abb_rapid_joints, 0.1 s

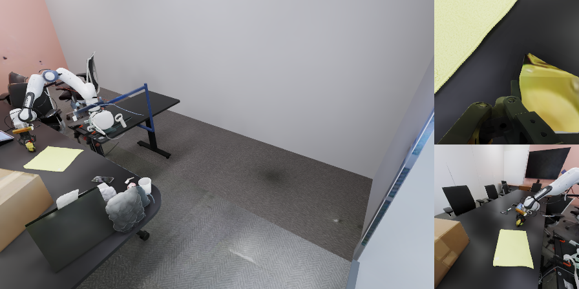R joints -38 41 25 -111 15 151 79, 625 -79 27, 13 38 -91, 94 -34 0, 52. Camera 1096 2337 1281, -67 -48 -56, -58 81 0
MoveAbsJ [-37.5,40.9,25.5,-111.5,14.9,150.9,79.1], vmax, fine, tool0;
g_MoveTo 51.9;

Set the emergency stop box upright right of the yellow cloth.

MoveAbsJ [-35.9,40.9,23.9,-110.2,12.9,149.8,80.5], vmax, fine, tool0;
g_MoveTo 86.1;
